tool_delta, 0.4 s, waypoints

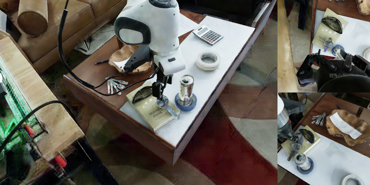R 34 575 450, 1 100 -3, 47 3 88, 82. Camera 721, -9 78 61, 99 11 0

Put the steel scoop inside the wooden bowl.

R510498509498502503501
